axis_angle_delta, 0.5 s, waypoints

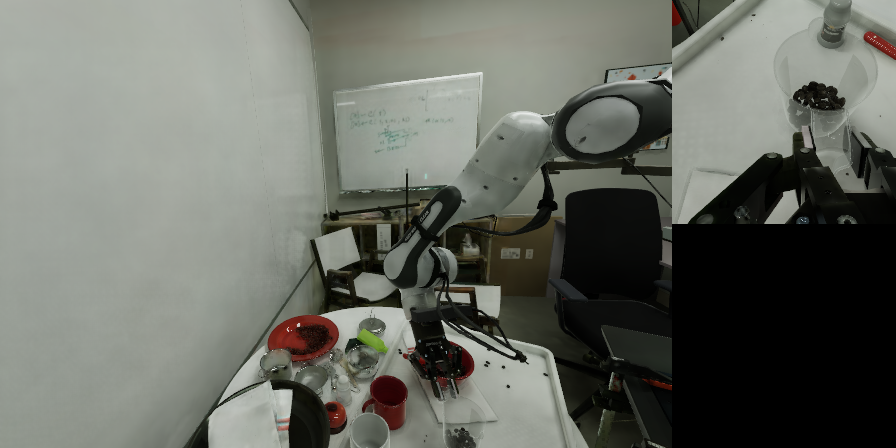R 495 39 121, -45 51 -73, 74 68 2, 25. Camera 396 566 647, 55 -80 -24, -83 -55 -7

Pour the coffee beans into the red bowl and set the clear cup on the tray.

position: -0.5 -0.4 2.3; rotation: 0.18 0.97 0.18 1.7; gripper: 0.0
